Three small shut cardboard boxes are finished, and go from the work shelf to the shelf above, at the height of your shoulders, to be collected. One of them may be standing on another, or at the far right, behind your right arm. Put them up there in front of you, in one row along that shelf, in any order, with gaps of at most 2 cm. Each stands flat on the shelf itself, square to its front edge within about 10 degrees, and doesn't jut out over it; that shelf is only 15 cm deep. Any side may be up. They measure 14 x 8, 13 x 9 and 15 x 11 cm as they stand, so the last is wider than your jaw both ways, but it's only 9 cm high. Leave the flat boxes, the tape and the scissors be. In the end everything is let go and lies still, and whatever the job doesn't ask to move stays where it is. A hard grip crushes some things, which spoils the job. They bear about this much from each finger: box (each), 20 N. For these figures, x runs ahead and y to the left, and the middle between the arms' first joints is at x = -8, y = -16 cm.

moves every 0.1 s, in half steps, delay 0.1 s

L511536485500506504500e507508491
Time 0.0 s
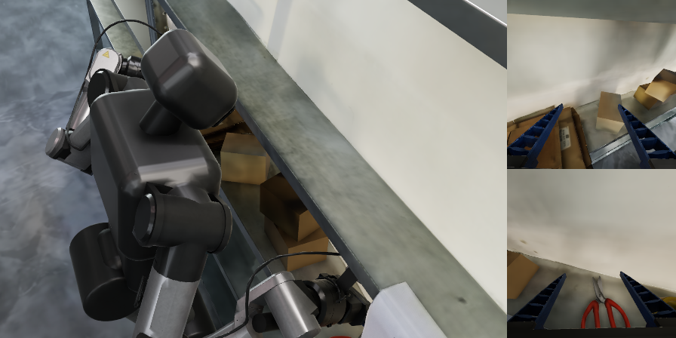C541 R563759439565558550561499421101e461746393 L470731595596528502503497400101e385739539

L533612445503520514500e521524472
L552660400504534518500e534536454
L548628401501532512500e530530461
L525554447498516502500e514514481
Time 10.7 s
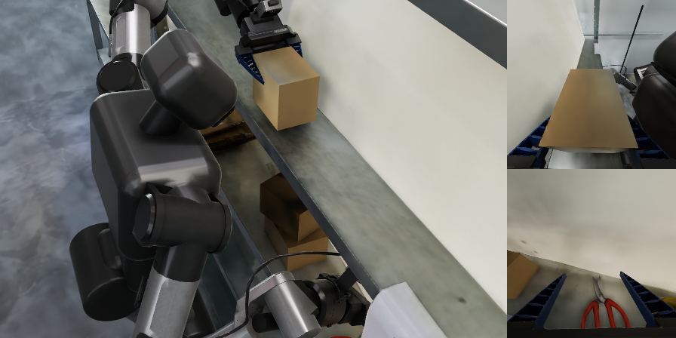C541 R563759439565558550561499421101e461746393 L517665510537537415408500460085e432657588

hold
hold
hold
hold
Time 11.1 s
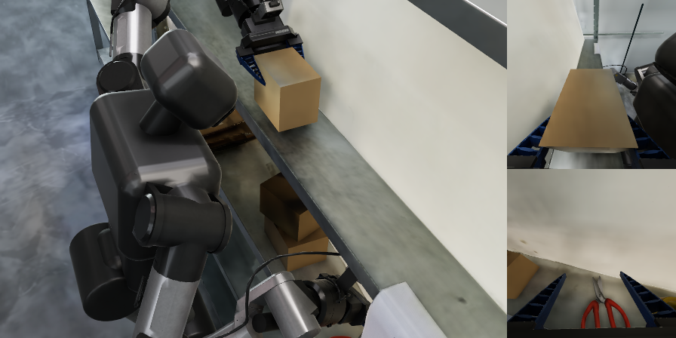C541 R563759439565558550561499421101e461746393 L517665509537537415408500460085e433656588

L500504498
L502506498
L502508498
L502508496
L502510496500502502500
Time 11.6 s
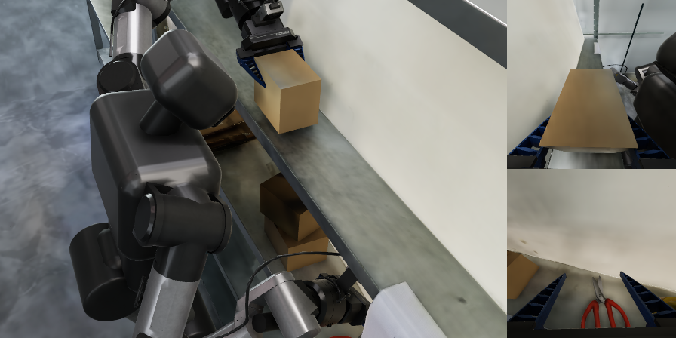C541 R563759439565558550561499421101e461746393 L517666509537537415408500460085e433656588

L502508498
L502508500e496490496
L502506500e493490495
L500506500
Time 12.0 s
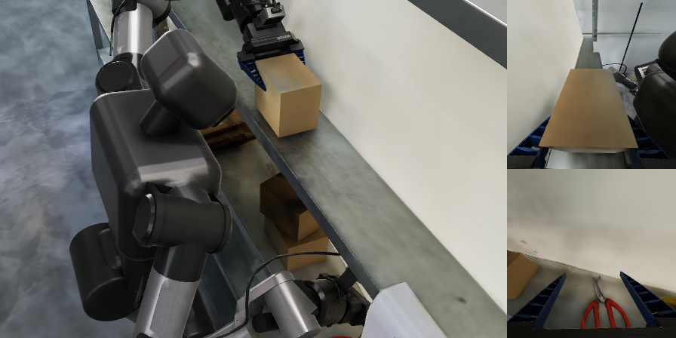C541 R563759439565558550561499421101e461746393 L518668508536538415408499461085e434656588

L500504498
L500506500
L500508502
L500508502
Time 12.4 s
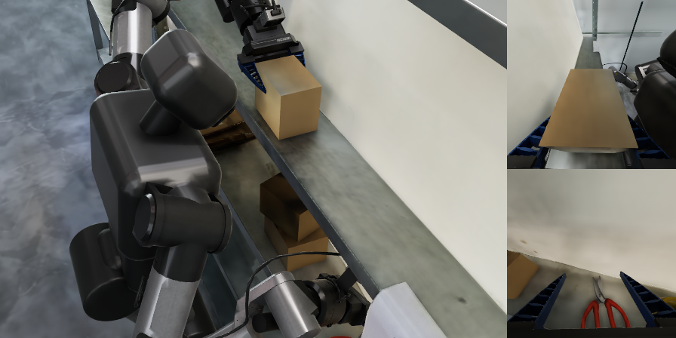C541 R563759439565558550561499421101e461746393 L518669508536538415408500461085e433655588

L500506502
L500506502
L500510502
L500500500
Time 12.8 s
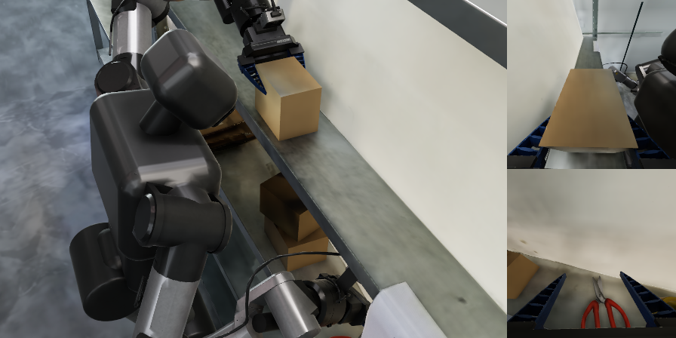C541 R563759439565558550561499421101e461746393 L518670508536537415408500461085e433656588

hold
hold
hold
hold
